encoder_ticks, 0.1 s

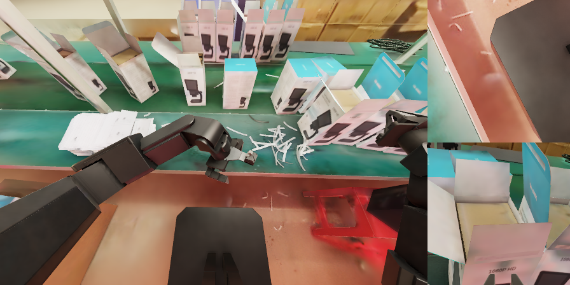R joints 13 24 -30 -126 -19 3 45, 462 -433 331, 93 -28 -22, -23 -95 22, 9. L joints 36 -19 -61 100 55 -53 -79, 374 -29 164, -21 -42 -88, -90 44 0, 99. Torso joints 40. Base. Camera 218 25 600, 50 2 -86, 1 -100 -1
2197,2316,1703,611,1835,2080,2562,9,2458,1832,1354,3181,2674,1447,1144,99,40,0,0,2048

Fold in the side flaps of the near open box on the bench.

2202,2328,1756,614,1941,2110,2530,16,2458,1832,1354,3181,2674,1447,1144,99,40,0,0,2048
